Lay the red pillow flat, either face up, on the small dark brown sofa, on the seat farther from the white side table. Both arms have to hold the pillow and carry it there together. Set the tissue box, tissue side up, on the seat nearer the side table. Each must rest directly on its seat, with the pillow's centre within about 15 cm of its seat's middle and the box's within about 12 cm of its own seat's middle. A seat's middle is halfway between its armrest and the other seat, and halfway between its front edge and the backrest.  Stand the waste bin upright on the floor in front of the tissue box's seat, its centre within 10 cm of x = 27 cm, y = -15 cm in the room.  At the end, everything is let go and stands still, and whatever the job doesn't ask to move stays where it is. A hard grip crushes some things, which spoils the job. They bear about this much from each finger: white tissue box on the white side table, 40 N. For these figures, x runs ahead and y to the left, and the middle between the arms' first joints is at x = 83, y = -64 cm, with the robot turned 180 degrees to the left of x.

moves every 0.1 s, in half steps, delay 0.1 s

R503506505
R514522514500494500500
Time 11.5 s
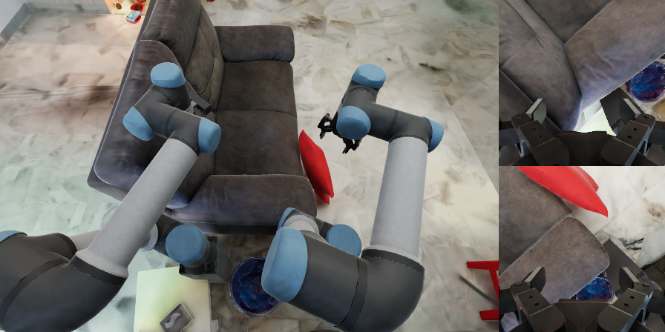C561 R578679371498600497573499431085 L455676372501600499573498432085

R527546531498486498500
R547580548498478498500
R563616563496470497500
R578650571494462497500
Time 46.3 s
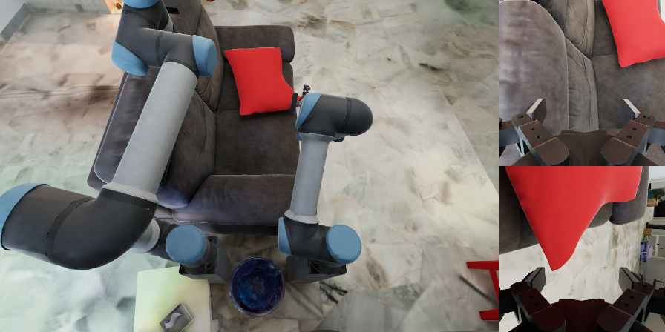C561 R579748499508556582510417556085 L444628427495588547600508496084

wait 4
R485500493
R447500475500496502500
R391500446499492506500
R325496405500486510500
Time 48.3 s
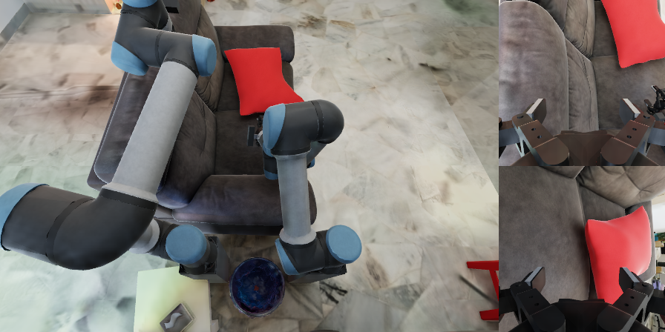C561 R510745439480558579511421560085 L444628427495588547600507496084

R381460248496480513500
R414468304496484512500
R413458251496480513500
R438466308496484512500
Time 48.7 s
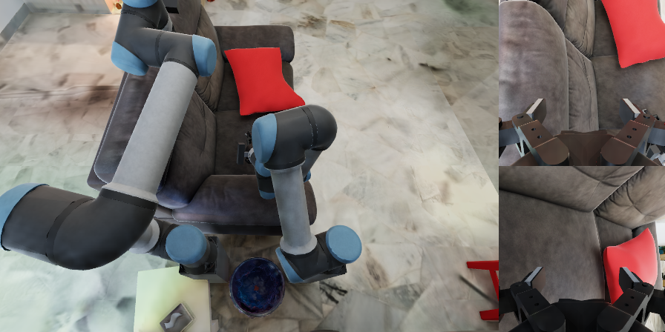C561 R497741413471558576510423563085 L444628427495588547600507496084

R442456261494482513500
R454450235494480513500
R469458282494484511500
R480454274494482511500
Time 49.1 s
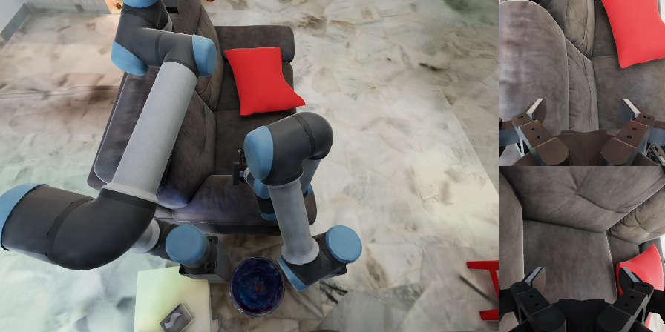C561 R490737384462558572509425566085 L444628427495588547600507496084

R494454286494482511500
R503454306494484509500
R507462343495488507500
R509472394497492506500
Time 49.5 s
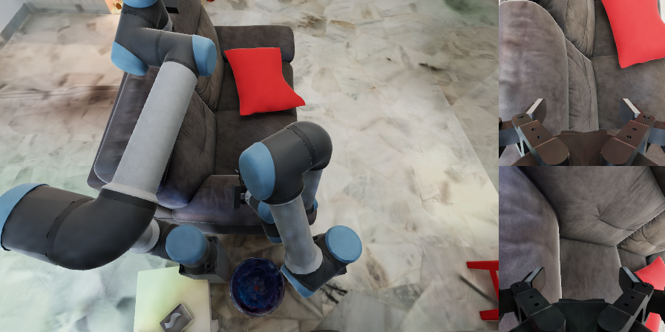C561 R489732360455559567507427568085 L444628427495588547600507496084

R506482436497494504500
R505488466
R503492482
R502494490
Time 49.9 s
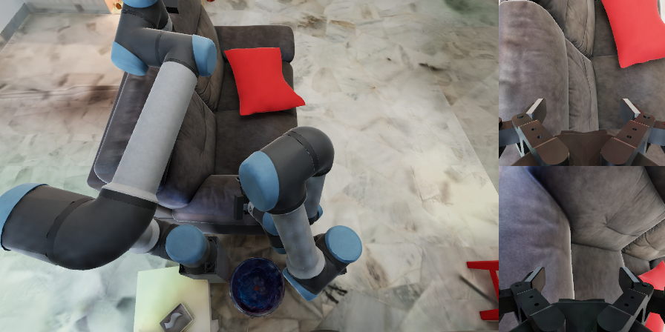C561 R490730353453559566507428569085 L444628427495588547600507496084

R501496494
R501496496
hold
hold
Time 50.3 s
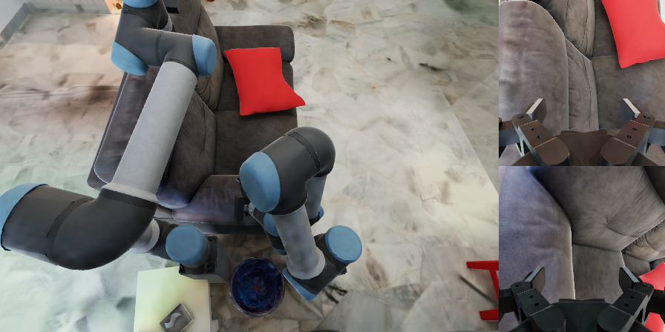C561 R490730352453559566507428569085 L444628427495588547600507496084

hold
R490514484496498499500
R470550438480492499500
R447604368458482495500
R436662285435474487500
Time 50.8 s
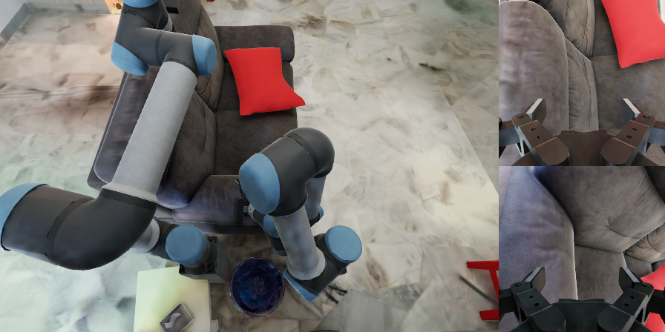C561 R488732348451561562505431572085 L444628427495588547600507496084

R448644309443478489500
R468674252433476479500
R485632309450482482500
R513658257440480470500
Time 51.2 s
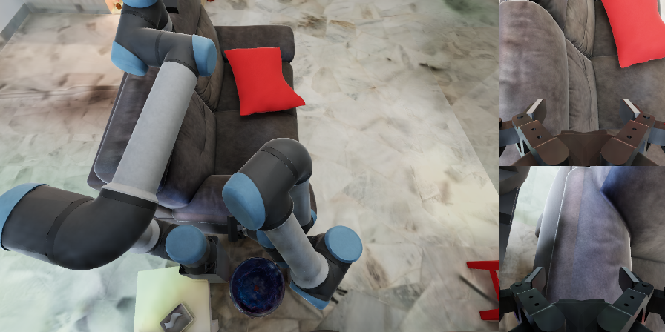C561 R481751322449577538494452588085 L444628427495588547600507496084

R520620315456486475500
R551644271449484463500
R548608328462488470500
R579622304462488461500
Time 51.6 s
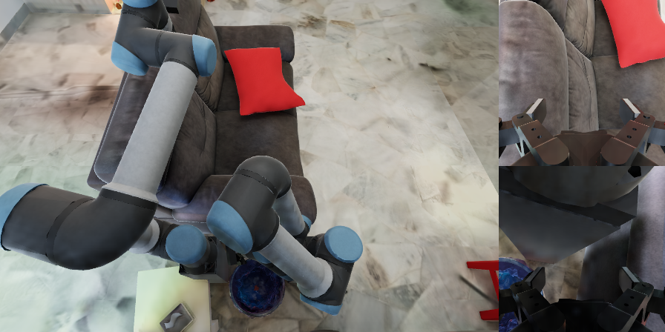C561 R484767296457589518483473595085 L444628427495588547600508496084

R596616311464488458500
R593602337472490461500
R574574384481492470500
R550548429487496482500
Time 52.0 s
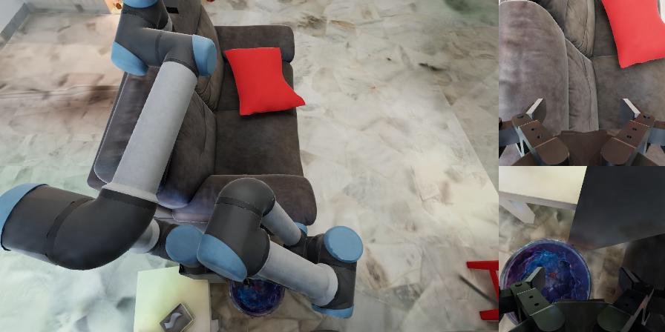C561 R494779275471596504475489596085 L444628427495588547600508496084

R528528464494498489500
R513516484497500493500
R507510493
R503506496
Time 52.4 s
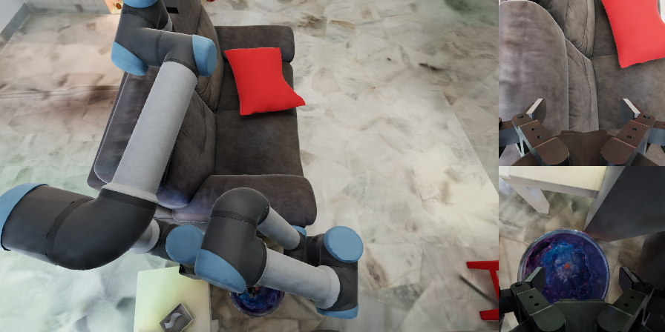C561 R497782271475597501474492596085 L444628427495588547600508496084

R502504500
hold
hold
R498508498498502500500
